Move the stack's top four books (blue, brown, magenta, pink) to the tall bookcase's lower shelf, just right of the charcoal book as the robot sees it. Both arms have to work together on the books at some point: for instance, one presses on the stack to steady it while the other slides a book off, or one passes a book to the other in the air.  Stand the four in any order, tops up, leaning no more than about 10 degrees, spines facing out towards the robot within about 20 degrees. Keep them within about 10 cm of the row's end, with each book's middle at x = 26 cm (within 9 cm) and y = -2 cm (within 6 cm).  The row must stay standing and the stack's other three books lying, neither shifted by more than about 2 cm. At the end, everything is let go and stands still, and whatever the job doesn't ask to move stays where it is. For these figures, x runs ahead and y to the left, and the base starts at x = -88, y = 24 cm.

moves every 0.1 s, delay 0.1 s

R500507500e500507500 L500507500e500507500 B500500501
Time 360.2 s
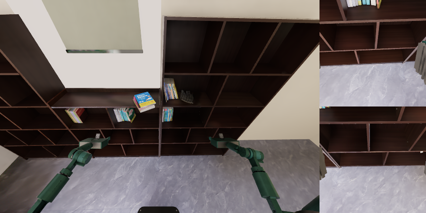C541 R612695380500568573600499501080e615646254 L385695378503567574600499497080e380645251 E500541

R501515498e501514499 L503513500e501514499
R501520498e501517499 L503518500e501517499
R501519498e501516499 L503517499e500517499
R501520498e501518499 L503517499e500518499
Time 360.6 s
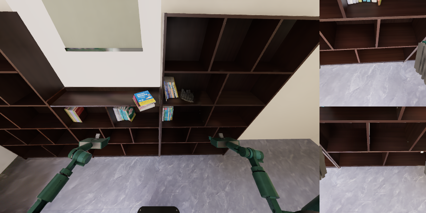C541 R614698379500568573600499501080e617647253 L386698376502567574600500497080e382647250 E500541

R501519498e501518499 L503518499e501518499
R501519498e501518499 L503518500e501518499
R501513498e501512499 L504511500e501512500
R501508498e501506499 L503505500e501506499
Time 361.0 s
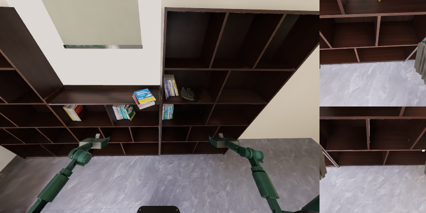C541 R615695379499568573600499502080e618644253 L387696375502567574600500498080e383644248 E500541

R501505498e501504499 L503502500e501504499
R501504499e502504500 L503502499e500505499
R501504498e502505499 L503502499e500506499
R501505498e501505499 L503503500e500505499
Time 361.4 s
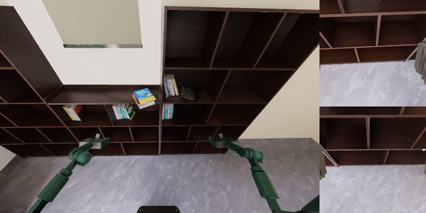C541 R615695379499568573600499502080e618644253 L387695375502567574600500498080e383644248 E500541

R501504498e501504499 L504502500e501504500
R501504498e501504499 L503502500e501505499
R501504498e502505499 L503502500e500506499
R501505498e501505499 L503502500e500505499
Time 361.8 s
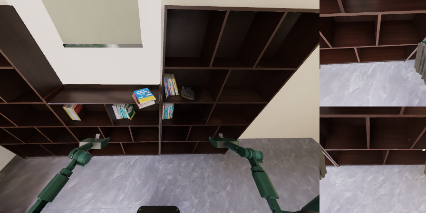C541 R615697374501568573600499500080e616646249 L388697374503567574600500496080e382646248 E500541

R501504498e501504499 L503502499e501504499
R501504498e501505499 L504502499e501505499
R501504498e502506499 L503502500e500506499
R501505498e502504499 L503503500e500504499
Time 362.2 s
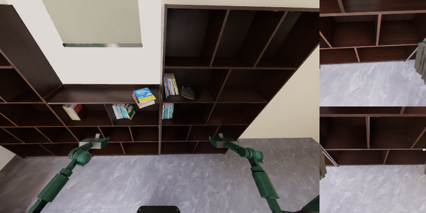C541 R615697374500568573600499500080e616646249 L387697374503567574600500496080e382645248 E500541

R501504498e501502499 L503501500e500502499
R501503498e501502499 L503500499e501502499
R501502498e501502499 L503500499e501502499
R501501499e502502500 L503500500e500502499
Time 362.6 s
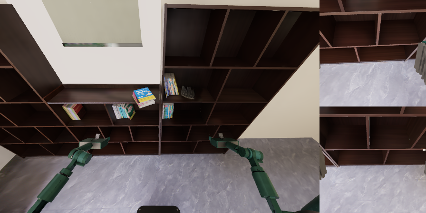C541 R615696374501568573600499500080e616646249 L388697374503567574600500497080e382645248 E500541

R501501499e502502500 L502500500e500502500
R501501499
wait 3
R494498497500498498500 L508500498501501498500
R487496494500495496500 L516500497501502496500
R475490488500490492495 L531500494502503492500
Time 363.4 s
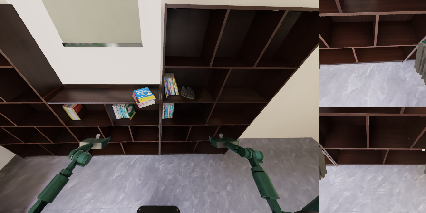C541 R613696373500568573600496503080e616646247 L391697374506566575600497495080e382645246 E500541

R465486483499486488495 L543499491503505489500
R454482478499482485500 L556499488504507485495
R448479475499479483500 L563498487505507483495
R446478473499479482500 L565497484505506482495
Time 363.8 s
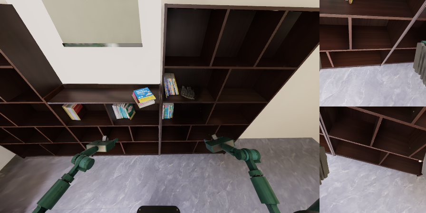C541 R595688365496570572592475529076e613646244 L414695370526558577596477486077e384645241 E500541

R446478474499479482500 L564496481504506482500
R446477475499479483494 L561492477503505481495
R446476475500479483494 L558489474502504479500
R445477474500478482495 L556487469502503478495
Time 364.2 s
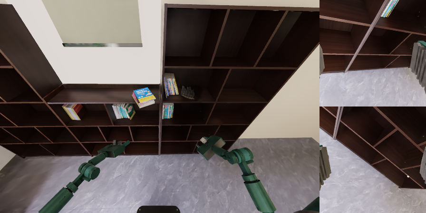C541 R572678353493572569569454555071e606646243 L440692360547543577584451477072e386645235 E500541

R445477474499478482500 L554486466501502477500
R445476475499479483500 L550484462499500475495
R445475476500479483500 L547481460499499474500
R445475475500479483495 L541481456497496472494
